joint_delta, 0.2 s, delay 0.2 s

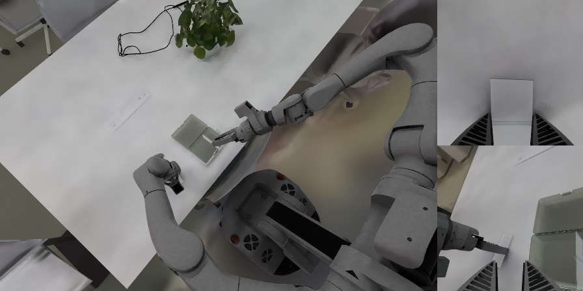R joints 64 -69 -147 -136 130 8 -15, 494 -23 201, 51 61 -61, 17 -76 -62, 29. L joints -34 29 109 -58 57 -59 -23, 585 196 16, 12 -3 -99, 26 97 0, 45. Camera 308 199 1093, 18 -23 -96, -78 -63 0

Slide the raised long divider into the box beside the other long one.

R500500500500500500500501 L471518494471464480463495
